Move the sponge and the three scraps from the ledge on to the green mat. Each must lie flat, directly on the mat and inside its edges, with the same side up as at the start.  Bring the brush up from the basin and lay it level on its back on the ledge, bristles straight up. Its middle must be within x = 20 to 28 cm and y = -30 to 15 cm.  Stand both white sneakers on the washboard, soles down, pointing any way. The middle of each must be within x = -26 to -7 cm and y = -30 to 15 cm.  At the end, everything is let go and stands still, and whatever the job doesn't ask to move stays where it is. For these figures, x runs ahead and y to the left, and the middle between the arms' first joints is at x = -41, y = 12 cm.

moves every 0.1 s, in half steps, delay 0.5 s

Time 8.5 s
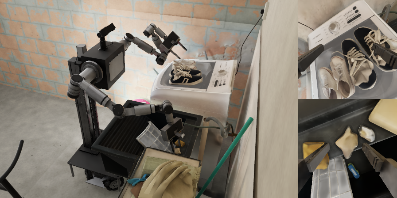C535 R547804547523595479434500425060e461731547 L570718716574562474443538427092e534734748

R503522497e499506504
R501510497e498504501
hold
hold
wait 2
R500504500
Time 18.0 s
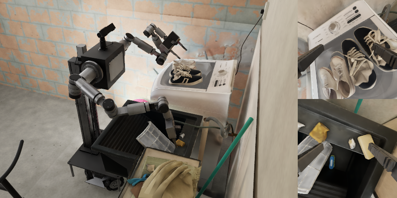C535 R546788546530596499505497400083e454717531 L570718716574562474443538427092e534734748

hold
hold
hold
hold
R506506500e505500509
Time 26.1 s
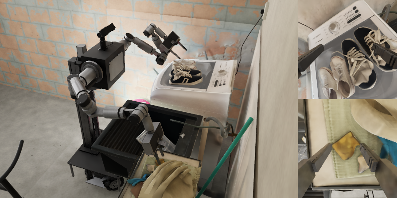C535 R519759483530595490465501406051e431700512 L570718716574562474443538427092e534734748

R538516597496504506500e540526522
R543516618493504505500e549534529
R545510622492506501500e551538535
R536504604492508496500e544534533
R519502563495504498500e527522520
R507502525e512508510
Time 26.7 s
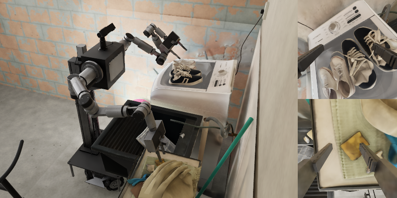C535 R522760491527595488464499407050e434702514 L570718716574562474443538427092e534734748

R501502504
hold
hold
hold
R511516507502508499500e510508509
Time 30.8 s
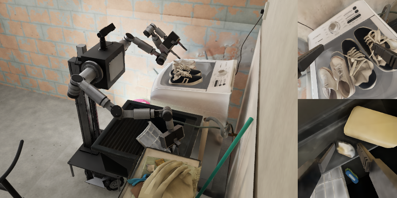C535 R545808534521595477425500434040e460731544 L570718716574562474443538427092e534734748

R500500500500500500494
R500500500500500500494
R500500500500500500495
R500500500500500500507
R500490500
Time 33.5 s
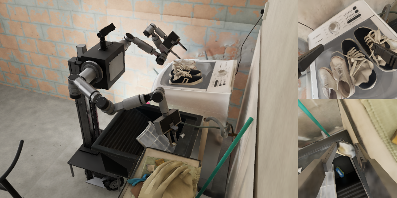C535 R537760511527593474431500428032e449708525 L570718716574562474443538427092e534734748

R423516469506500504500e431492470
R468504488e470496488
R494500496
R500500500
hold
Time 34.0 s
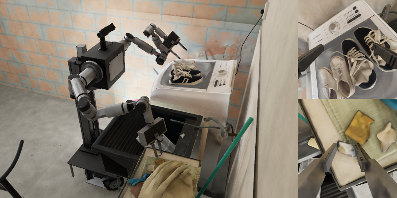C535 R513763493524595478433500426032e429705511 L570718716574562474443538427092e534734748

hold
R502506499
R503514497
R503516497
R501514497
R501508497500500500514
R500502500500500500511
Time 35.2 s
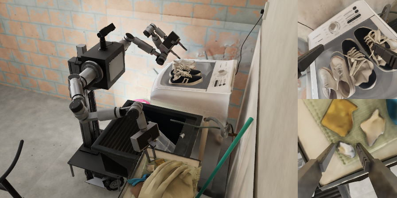C535 R507766490524595480433501426041e421705507 L570718716574562474443538427092e534734748

R496480501
R497476503
R497476503
R499476503500500500463
R499478503500500500463
R499486503500500500474
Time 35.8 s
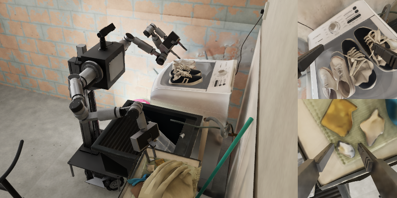C535 R507765490524595479433501426043e421704507 L570718716574562474443538427092e534734748

R500496500500500500487
hold
hold
hold
hold
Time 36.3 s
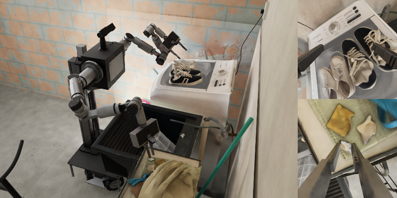C535 R506759490524595479433500426014e421702507 L570718716574562474443538427092e534734748

R509504514494498502500e513498506
R536512546481492505500e543494518
R564514583468484505500e573490535
R576508604460480502500e584484548
R567500597463482497500e573484548
R546498568475484496500e549488535
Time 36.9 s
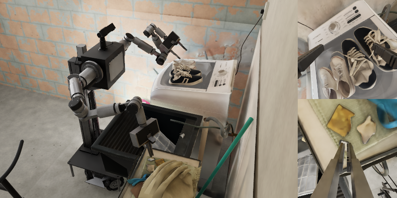C535 R507759490523595478433500426005e423702508 L570718716574562474443538427092e534734748

R520498531490492497500e518496515
R504500505
hold
hold
hold
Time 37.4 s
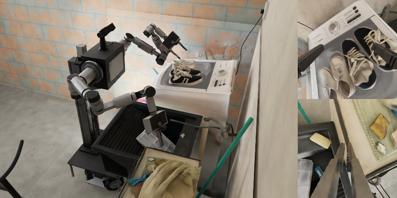C535 R522761512527586456444476420005e438699517 L570718716574562474443538427092e534734748

R508504505e508504505
R534518522498504494500e529516521
R563536545496506489500e556534543
R586556573494508485500e573550567
R596574605496508482500e585566592
R594584629497506480500e580578609
R584592653501506478500e569582624
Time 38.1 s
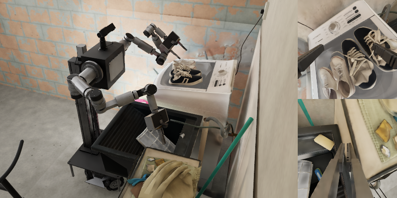C535 R525762515529584453444475421005e443700521 L570718716574562474443538427092e534734748

R566596674503504480500e555584638
R546588677506504481500e536578638
R527578673508502482500e520568631
R509564652508500486500e507552612
R501542614505500490500e499536585
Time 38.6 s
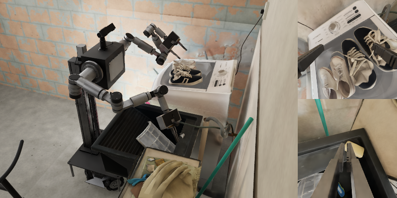C535 R548779540538576447434483427005e461715542 L570718716574562474443538427092e534734748

R499526573504500494500e498520554
R498510529e499506520
R499502504
hold
hold
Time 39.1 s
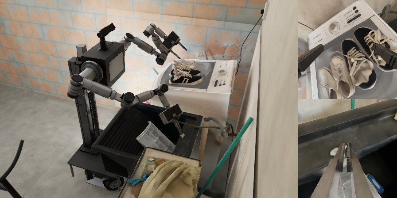C535 R557800582549572450430498429005e469732573 L570718716574562474443538427092e534734748

hold
hold
R504506492503500503500
R508512482507500506500
R510512479507500508500
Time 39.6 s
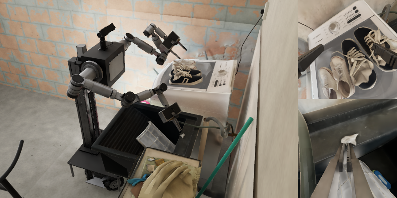C535 R557802588550572451430500429005e468735579 L570718716574562474443538427092e534734748

R510512479507500508500
R509512484507500506500
R509512484506500504500
R507510491
R504508494
R505506496
R505508496
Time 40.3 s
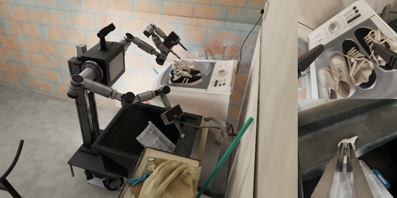C535 R559805584546577456430500429005e469733578 L570718716574562474443538427092e534734748

R500506489
R496504484
R492504479
R492502473
R492502471
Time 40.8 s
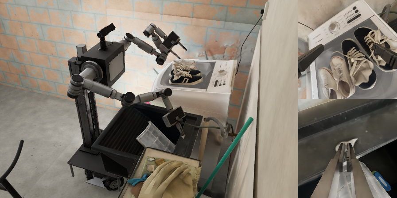C535 R562806581545578457430501429005e469733577 L570718716574562474443538427092e534734748

R490502474
R490502474
R492504473
R492502473
R492502477
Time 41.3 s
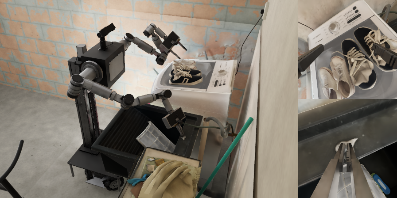C535 R561806577546578458431502428004e468734573 L570718716574562474443538427092e534734748

R494502483
R494500485
R494500483
R495500487
R497490499498502501506
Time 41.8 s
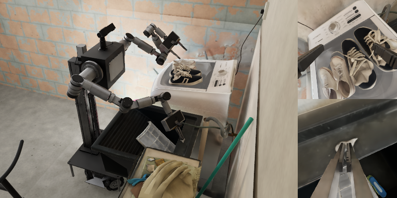C535 R560806571546578458431502428004e466735566 L570718716574562474443538427092e534734748

R498482505498506501506
R496480508500514500523
R497480510502520499521
R496478512500522500532
R496478512500524500521
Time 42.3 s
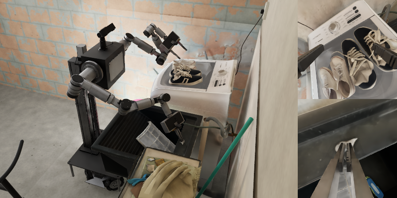C535 R558806567545578457430501429006e466735563 L570718716574562474443538427092e534734748

R499488509500514500511
R499496504
hold
hold
hold
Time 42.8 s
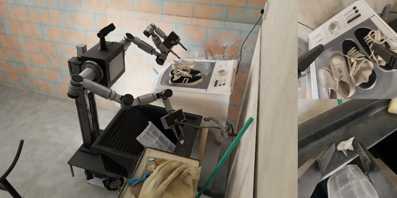C535 R556801569536579450418501443051e469731571 L570718716574562474443538427092e534734748

R504510494e499504498
R507530485500498500500e498510501
R506536483e497510499
R504516494e498504501
hold
hold
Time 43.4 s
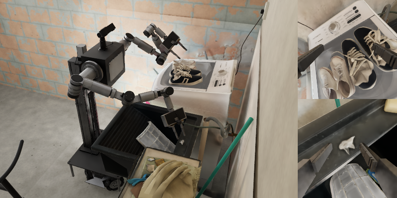C535 R557801569535579449417501444051e470729575 L570718716574562474443538427092e534734748

hold
hold
R500502500
R501506502
R503506503
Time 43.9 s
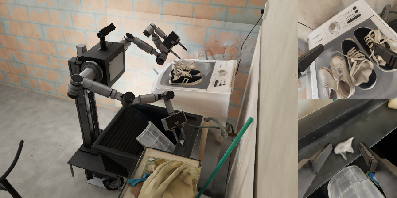C535 R557806566534579449417500445051e469731575 L570718716574562474443538427092e534734748

R503506503
R501506502
R501506502
R503506501500500500495
R503506503500500500495
R501504502500500500495
R501502502502500499495
R500502500502500499495
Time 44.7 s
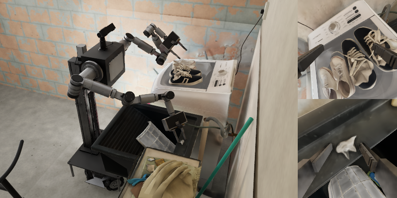C535 R558807567535579449417500444051e470731577 L570718716574562474443538427092e534734748

R498502501500500500495
R499502503500500500495
R501502502500500500495
R500502500500500500495
R500502500500500500495
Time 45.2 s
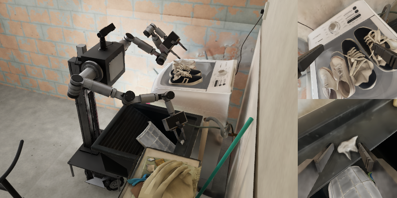C535 R559807568535578449418500443044e470730578 L570718716574562474443538427092e534734748

R498502501500500500495
R498502501500500500495
R500502500501500502495
R500500500500500500495
R498502501500500500495
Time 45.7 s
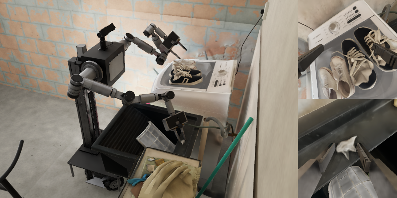C535 R559807568536578449418500443039e470730578 L570718716574562474443538427092e534734748

R498490501500500500508
R500478500
R499476498
R500474500
R500484500
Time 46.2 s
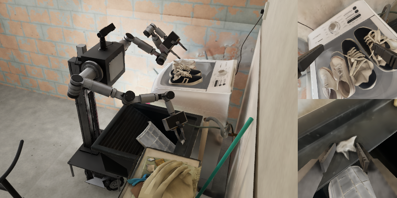C535 R559807568536578449418500443037e470730578 L570718716574562474443538427092e534734748

R502496499
hold
hold
hold
hold
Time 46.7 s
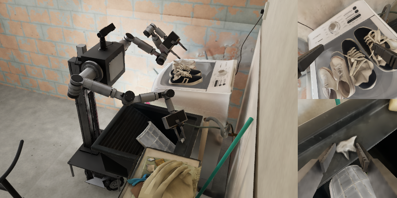C535 R558803568535579449417501444037e470729576 L570718716574562474443538427092e534734748

R497498497503500501500e499500492
R491496486507500506500e498502477
R485492471510498511500e494504462
R482482456516496513500e491506441
R481468441522496513500e487506428
R481450424523494511500e480504418
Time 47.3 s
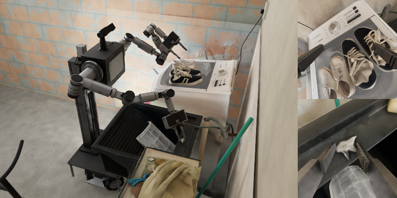C535 R558803568535579449417501444037e470729575 L570718716574562474443538427092e534734748

R478428406523492504500e473502408
R475410390521490499500e465500404
R469398375515488494500e460498408
R463388369511488490500e456492414
R455386376506488487500e455490423
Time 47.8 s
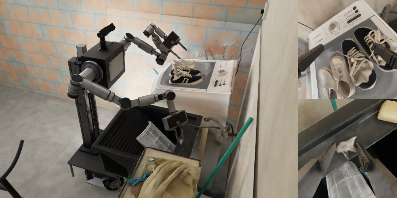C535 R554796557528588463420500440037e467730562 L570718716574562474443538427092e534734748

R448390383500488487500e456488431
R450408399498492488500e460488444
R460428425496494489500e468492459
R473460456498496494500e481496477
R490486484e493498492
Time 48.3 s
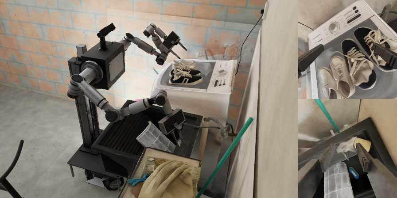C535 R546770527535591479428512431037e458729539 L570718716574562474443538427092e534734748

hold
hold
hold
hold
R501504496497496499500e493502494
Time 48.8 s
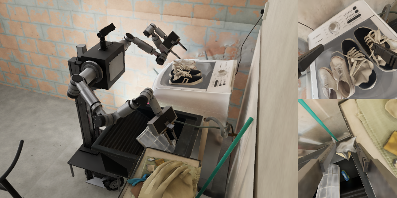C535 R536751507544588481435517426037e449727527 L570718716574562474443538427092e534734748

R504512482493484498500e480502480
R507522466489470498500e462500465
R507528455485460495500e445498454
R500534447485456493500e432496448
R490534438485460493500e426492450
R484528433486466490500e425490453
R481522437488474490500e433490463
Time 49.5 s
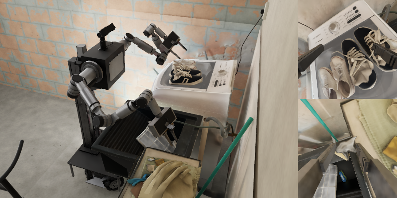C535 R537753505547587482442514419037e446727524 L570718716574562474443538427092e534734748

R478516446489482493500e447490472
R485508465494490496500e467492485
R493502486e487496494
hold
hold
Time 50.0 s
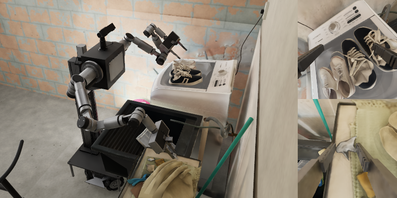C535 R536761490558581489477504403037e429726512 L570718716574562474443538427092e534734748

hold
hold
R501506497500500500506
R502512495
R502512495
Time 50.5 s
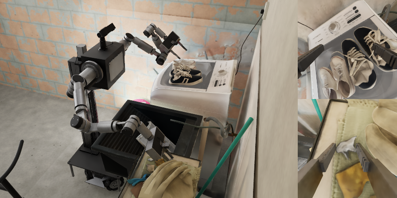C535 R533763484561579490483501401037e422725508 L570718716574562474443538427092e534734748

R502512493
R501508496500500500514
R500504500500500500509
hold
hold
hold
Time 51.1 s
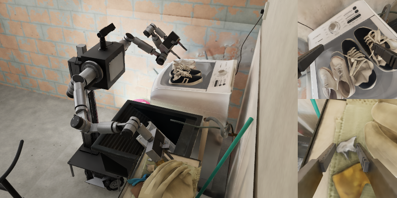C535 R533765483561579490483500401037e422725509 L570718716574562474443538427092e534734748

hold
hold
R498490501
R496480499
R496476499
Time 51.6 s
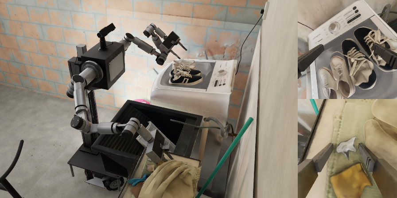C535 R533766482561579490483500401046e422725509 L570718716574562474443538427092e534734748

R496476501
R499476509500500500518
R498476513500500500518
R499486509500500500509
R501494502
R500498500
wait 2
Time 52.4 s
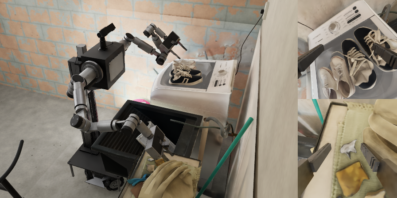C535 R533760484561579491484501401059e422723508 L570718716574562474443538427092e534734748

hold
R501498515499500503500e504496501
R507490553499496509500e517484505
R507478593497494514500e531468510
R498470616492494520500e540454515
R486460614487496522500e545440520
R476456598480498520500e542434523
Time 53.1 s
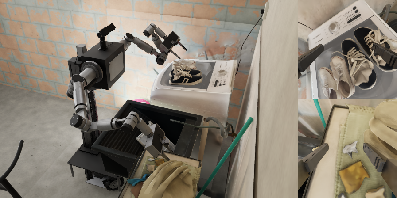C535 R533758485560579490484500401064e423722508 L570718716574562474443538427092e534734748

R469456573476502517500e536436523
R469460543477506513500e526444518
R481472524485504506500e515464512
R493488509494500502500e506486504
hold
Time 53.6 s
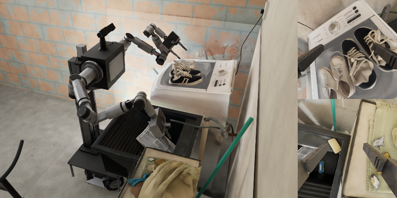C535 R531752511547587486487491401064e431712512 L570718716574562474443538427092e534734748

hold
hold
hold
R506528511503498503500e508510504
R518604538514492514500e522536513
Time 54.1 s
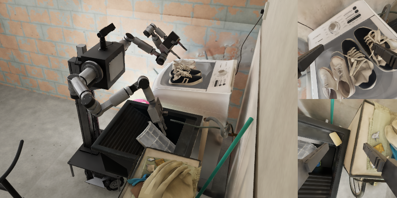C535 R526744520539588473486477404064e437702515 L570718716574562474443538427092e534734748

R521696575526484525500e537570525
R508772608535482532500e541604536
R480810625540486534500e539624549
R476690579525494521500e521578533
R454686579521498518500e511580536
R426756606527498522500e507612555
R394762607523500523500e498618565
